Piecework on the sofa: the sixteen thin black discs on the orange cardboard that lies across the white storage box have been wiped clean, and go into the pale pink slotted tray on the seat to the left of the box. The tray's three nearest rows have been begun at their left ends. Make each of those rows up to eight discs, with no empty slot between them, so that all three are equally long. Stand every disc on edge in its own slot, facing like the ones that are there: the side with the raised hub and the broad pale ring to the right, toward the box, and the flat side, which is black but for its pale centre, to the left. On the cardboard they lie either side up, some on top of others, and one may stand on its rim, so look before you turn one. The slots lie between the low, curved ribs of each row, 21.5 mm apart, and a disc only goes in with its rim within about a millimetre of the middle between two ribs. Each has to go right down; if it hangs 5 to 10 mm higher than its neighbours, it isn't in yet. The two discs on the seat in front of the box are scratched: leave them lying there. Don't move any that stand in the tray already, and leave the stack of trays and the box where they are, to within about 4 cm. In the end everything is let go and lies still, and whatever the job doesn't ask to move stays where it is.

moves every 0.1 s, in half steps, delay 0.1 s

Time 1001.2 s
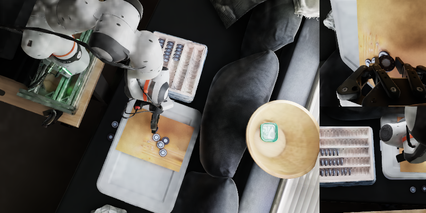C577 R490833295490573432524568569041e465676351

R434476550490578451490
R434476550490578451490
R433476548488578450490
R433476548488578450490
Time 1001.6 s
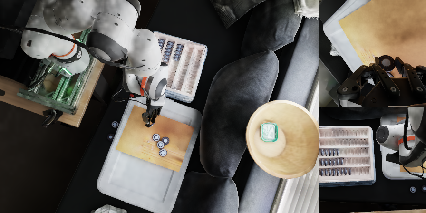C577 R485833302485574435565557550041e464673351

R433476548488578452490
R432478550485578453490
R434478550484578455490
R434478550481580456490
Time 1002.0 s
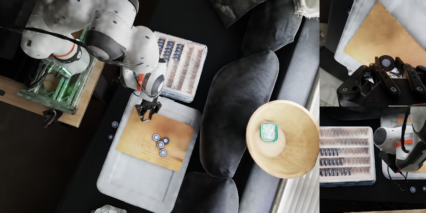C577 R479833309480576438591537516041e463671352

R435478549480578457490
R436478547480576457490
R442488539483564465490
R453494533483554470490e543542753
